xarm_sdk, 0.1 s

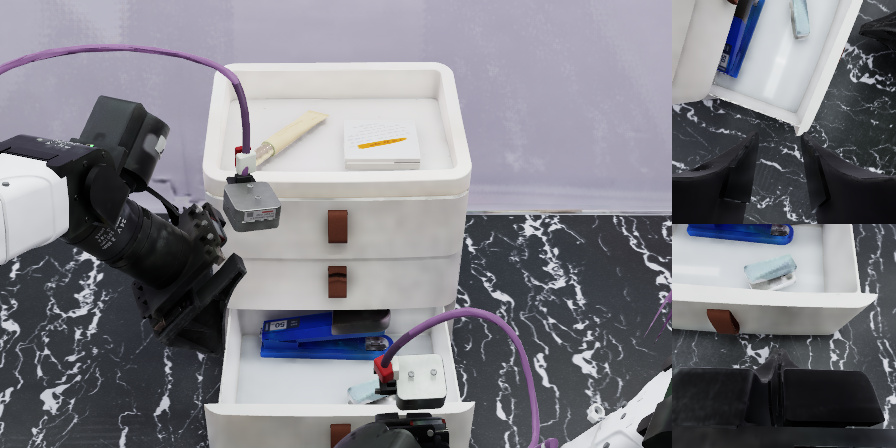R 288 -62 42, 92 3 -38, 4 -100 3, 0. L 365 118 156, 25 -61 -75, -93 -36 -1, 44. Camera -241 5 737, 80 -1 -60, 0 -100 1
right.set_servo_cartesian([287.8, -61.7, 42.1, 174.9, -67.4, 7.2])
right.set_gripper_position(0)
left.set_servo_cartesian([365.5, 117.6, 156.0, -179.4, -41.4, -69.0])
left.set_gripper_position(410)

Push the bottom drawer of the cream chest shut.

right.set_servo_cartesian([318.7, -55.4, 54.9, 178.4, -69.6, 3.4])
left.set_servo_cartesian([363.3, 190.4, 150.9, -181.8, -41.3, -72.0])
left.set_gripper_position(407)
